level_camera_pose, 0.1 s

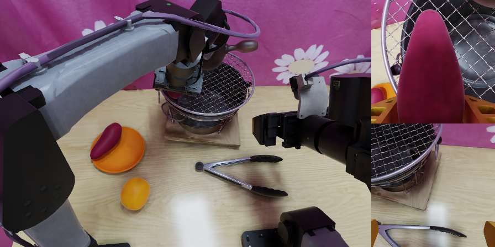R 226 370 285, -14 65 75, 98 0 18, 92. L -1 387 393, -6 87 48, 99 12 -9, 48. Camera 585, 4 81 59, 100 -6 0
R557592321486565575598500518092 L500597348494587548599512491048

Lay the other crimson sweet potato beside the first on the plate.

R557592321486564575598500518093 L498591345492589545599514490043
